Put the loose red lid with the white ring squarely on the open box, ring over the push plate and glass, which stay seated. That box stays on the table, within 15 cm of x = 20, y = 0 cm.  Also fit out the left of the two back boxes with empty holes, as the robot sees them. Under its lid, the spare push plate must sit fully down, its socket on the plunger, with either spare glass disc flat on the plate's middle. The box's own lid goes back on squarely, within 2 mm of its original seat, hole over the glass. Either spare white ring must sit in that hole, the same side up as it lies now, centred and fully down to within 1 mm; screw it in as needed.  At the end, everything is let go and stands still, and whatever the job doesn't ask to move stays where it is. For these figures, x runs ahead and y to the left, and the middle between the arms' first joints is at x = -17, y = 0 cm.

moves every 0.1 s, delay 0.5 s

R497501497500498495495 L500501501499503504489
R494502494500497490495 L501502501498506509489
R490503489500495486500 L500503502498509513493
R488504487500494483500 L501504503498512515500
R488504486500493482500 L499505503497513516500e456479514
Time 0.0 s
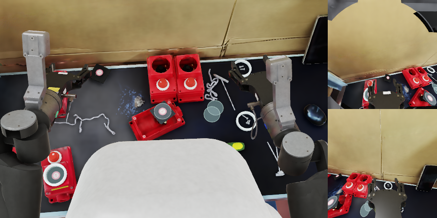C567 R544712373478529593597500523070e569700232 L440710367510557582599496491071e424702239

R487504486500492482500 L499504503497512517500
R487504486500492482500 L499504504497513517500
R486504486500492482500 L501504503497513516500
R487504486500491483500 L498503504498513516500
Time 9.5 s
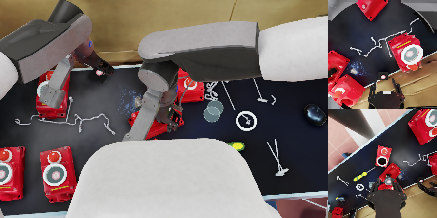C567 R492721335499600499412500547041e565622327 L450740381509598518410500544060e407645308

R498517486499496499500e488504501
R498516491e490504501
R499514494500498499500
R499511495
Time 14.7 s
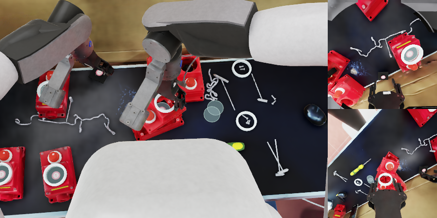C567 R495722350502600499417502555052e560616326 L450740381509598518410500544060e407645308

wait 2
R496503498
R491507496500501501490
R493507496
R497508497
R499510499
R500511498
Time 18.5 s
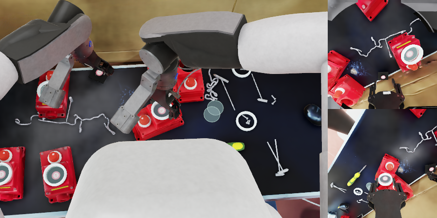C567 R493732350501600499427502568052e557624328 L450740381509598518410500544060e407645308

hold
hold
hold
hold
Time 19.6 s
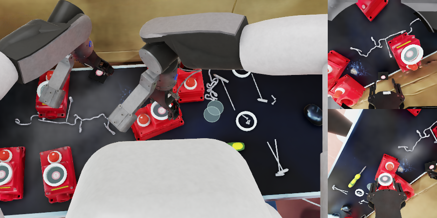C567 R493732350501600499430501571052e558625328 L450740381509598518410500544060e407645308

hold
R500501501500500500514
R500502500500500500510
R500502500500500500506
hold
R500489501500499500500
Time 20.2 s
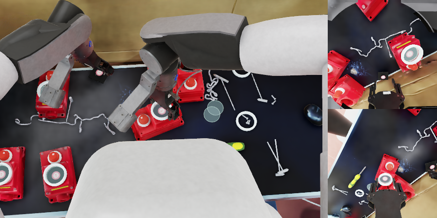C567 R493732349501600499430501572052e558625328 L450740381509598518410500544060e407645308

R500477503500497500500
R499480511500490501477
R498490517500484501476
R500497519501483500486
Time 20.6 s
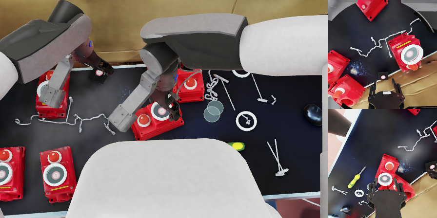C567 R493733350501600499430501572061e558625328 L450740381509598518410500544060e407645308

R499500519501483500500
R500501518501482500500
R500502518501482500500
R500502517500483500500
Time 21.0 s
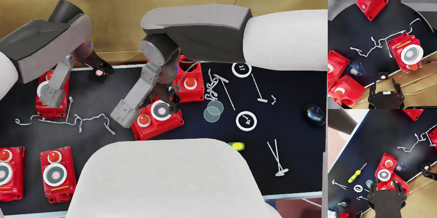C567 R493727352500600498423501564046e558622327 L450740381509598518410500544060e407645308

R500502516500485499500
R500502510500490499500
R499502507500492500500
R499502508500491500500
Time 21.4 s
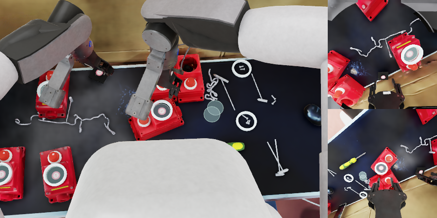C567 R493726360500600500409500541038e556622327 L450740381509598518410500544060e407645308

R500502508500492500500
R499502507500493500500
R500502504500495500500
R499501504500495500500
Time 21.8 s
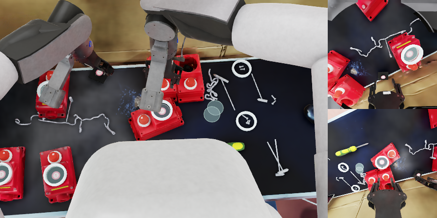C567 R493727365500600500402500520038e553624328 L450740381509598518410500544060e407645308

R500501506500493500500
R500501505500495500500
R500502502
hold
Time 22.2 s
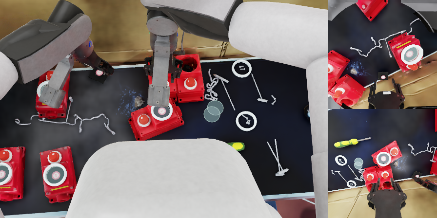C567 R493727368500600500401500511038e551625328 L450740381509598518410500544060e407645308

hold
hold
hold
R499510498 L502508499500501500500
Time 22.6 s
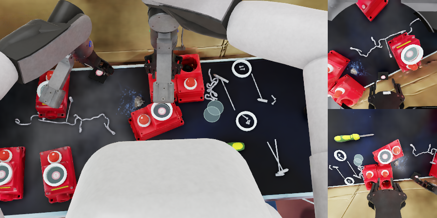C567 R493727370500600500400500504038e550626328 L450740381509598518410500544060e407645308

R498519497 L504517498500502500500
R498521497 L502520497
R499519498 L500517498
R500512499e501513501 L499511499e504496503
R501506499e503510501 L500507498e503493504
L498501501
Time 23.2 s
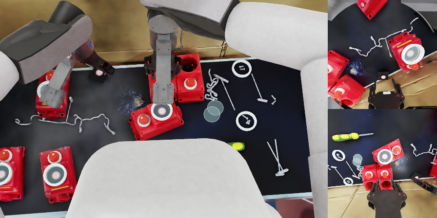C567 R493730370500600500400500504038e550627328 L451741382509598519411499545060e408645308

hold
R500499501500500500470 L500500500500500499476
R500499501500500500470 L500500500500500499476
R500500500500500500482 L498500500501500500486
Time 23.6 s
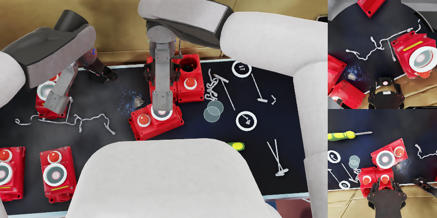C567 R492736369500600500400500503038e549632328 L452747381509598518411500546060e410647309

R500500500500500500488 L498500500500500500492
R500500500500500500488 L499500499500500500492
R500500500500500500488 L499500501500500500492
R500487500 L501486499
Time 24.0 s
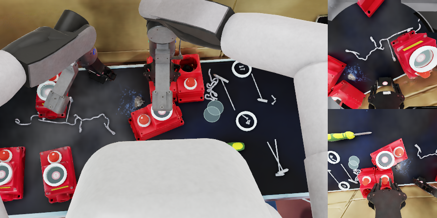C567 R492736369500600500400500503024e549633328 L452747381510598518411500546048e410646309

R500474500 L500473499
R498464503 L503463500
R499461503 L503460499
R513471504 L512469501501495500490e500477502
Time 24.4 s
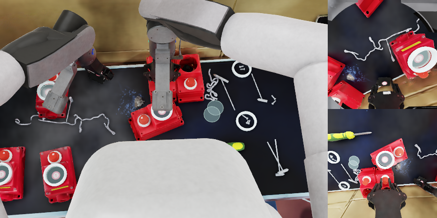C567 R492736369500600500400500503021e549632328 L451747381509598518411500546045e409645309

R528482505 L521478502501491500490e508481507
R529490504 L520486501500495501490
R530495503 L521493502500494500490
R533498503 L523498502500492500490
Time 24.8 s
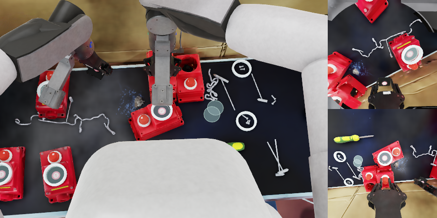C567 R493725369501600499400501504021e553627328 L451735380509598518411500546045e407640309

R539499504 L526500502500492500490
R523499503 L516501501500495500490e512495507
R523499502 L516501500500495500490e512495506
R529499502 L518499502500492500490
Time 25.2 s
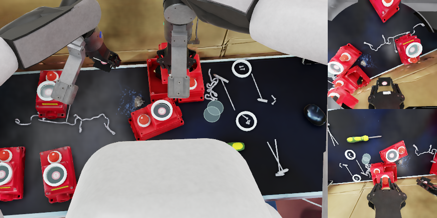C567 R502720370500600500400500503021e560622327 L458729380507598519407500536045e409635310

R538499504 L526499502500492500490
R523499502 L516500502500496500490
R523499502 L517501500500496500490
R529499503 L519501501500491500490
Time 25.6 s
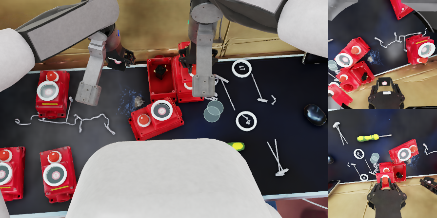C567 R514720370500600500400500503021e570620325 L466729380505598519403500525045e414634313

R538500504 L527501500500491499490
R522499502 L517501500500496499490
R521499502 L516501500500496499490
R523499502 L517501501500493500490
